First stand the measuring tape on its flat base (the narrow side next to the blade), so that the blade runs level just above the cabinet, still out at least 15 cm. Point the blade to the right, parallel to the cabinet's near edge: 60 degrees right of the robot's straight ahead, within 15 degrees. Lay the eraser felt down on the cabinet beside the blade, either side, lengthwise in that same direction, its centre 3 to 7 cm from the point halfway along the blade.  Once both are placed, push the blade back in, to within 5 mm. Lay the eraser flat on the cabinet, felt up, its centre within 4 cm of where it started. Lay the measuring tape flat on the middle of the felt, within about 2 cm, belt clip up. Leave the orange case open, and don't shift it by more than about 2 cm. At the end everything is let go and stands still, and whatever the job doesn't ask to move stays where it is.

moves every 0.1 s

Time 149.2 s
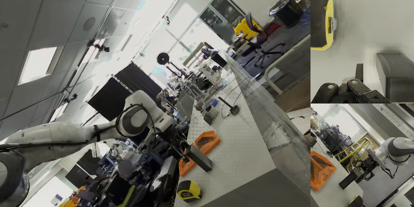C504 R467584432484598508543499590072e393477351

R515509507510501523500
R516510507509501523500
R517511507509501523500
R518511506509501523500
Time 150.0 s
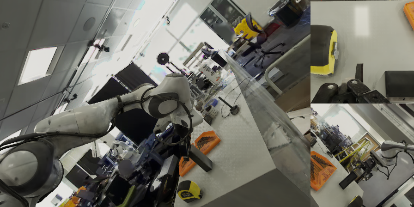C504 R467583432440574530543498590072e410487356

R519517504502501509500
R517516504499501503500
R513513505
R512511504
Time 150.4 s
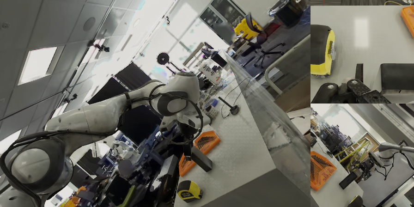C504 R468584433436570531542498591072e415491358

R512512501497501501500
R512513499497502501500
R510511499497502501500
R507507499
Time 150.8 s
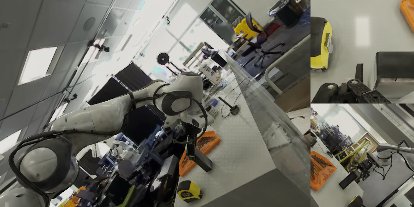C504 R471587433436571530542500591072e417493359

R503501500
R500497501
R498496501
R498496500
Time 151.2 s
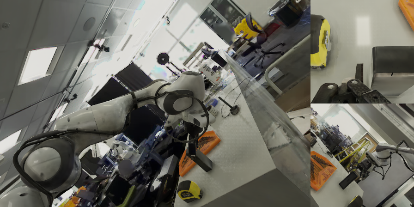C504 R472587434436571530543501590072e418494360

R497498499
R497499499
R497499499
R497499499
R497499499
R497499499
R497499499500500500460
R497499498500500500460
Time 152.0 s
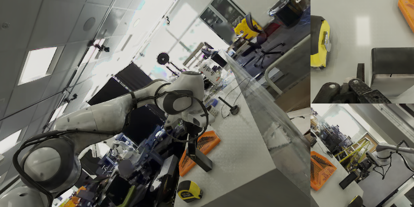C504 R472587434436571530543501590065e418494359

R498500498500500500460
R498500498500500500460
R499500498500500500460
R500501499500500500460
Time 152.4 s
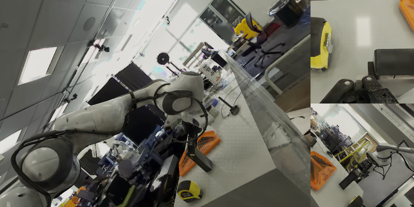C504 R471587433436570530543501590048e417494359

R501501500500500499460
R501501500500500499460
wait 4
R500490501499500496490
R498480502498500493490
R493481502494499485490
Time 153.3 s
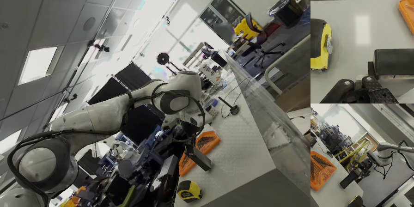C504 R471585434437571530543500590048e416493359

R488487502491499479490
R484496502488500476490
R480502502488500475490
R480507500488500474490
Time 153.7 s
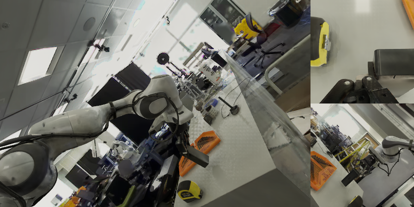C504 R469582436454586522542499591048e405484357

R482509498488500474490
R483510497488500474490
R485509497489500474490
R486509498489500474490
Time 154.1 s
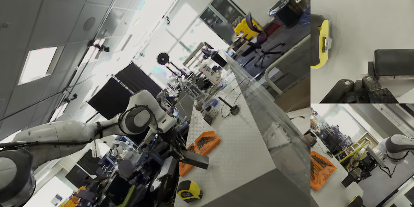C504 R463586437481598508541500591048e393478354

R487508499490500474490
R487508500490500474490
R488508501490500474490
R489508502490500473490
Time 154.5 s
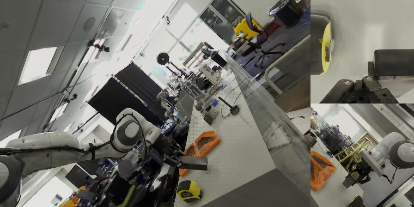C504 R457589437507600496540501592048e387475352

R490508504490500473490
R490508505491500473490
R491508506491499473490
R492509507491499473490
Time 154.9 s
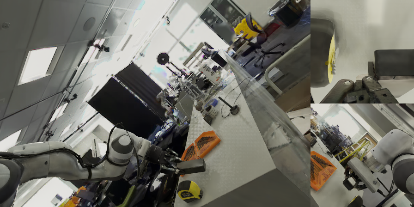C504 R453592437530594486540501592048e382475353

R494510508490499473490
R496514508489500473490
R498516508488501473490
R502512508491501479490
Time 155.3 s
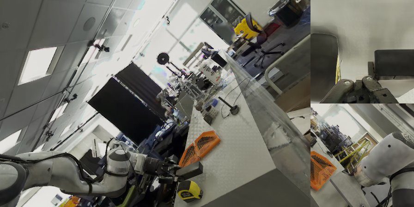C504 R446597437554581478538500592048e376477358

R507510509493501484490e491517529
R512507510495501489490
R514504510497501491490
R513504511497501492490
